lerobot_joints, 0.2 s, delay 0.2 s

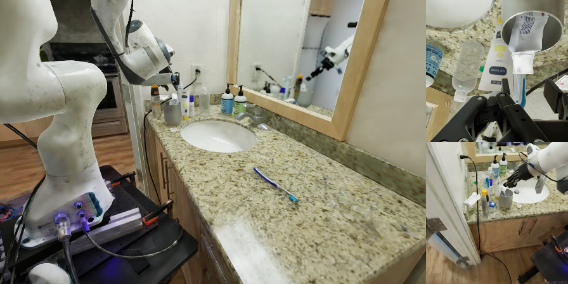R joints 105 7 -87 -145 -48 193 35, 530 275 183, 62 28 -73, -53 84 -12, 46. Camera -96 -579 392, 66 61 -43, 68 -73 2
{"j1.pos": 105.2, "j2.pos": 7.4, "j3.pos": -86.9, "j4.pos": -144.9, "j5.pos": -47.8, "j6.pos": 193.3, "j7.pos": 35.5, "grip.pos": 53}

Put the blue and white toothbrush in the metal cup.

{"j1.pos": 135.5, "j2.pos": 5.1, "j3.pos": -119.7, "j4.pos": -143.6, "j5.pos": -68.7, "j6.pos": 190.6, "j7.pos": 53.4, "grip.pos": 53}
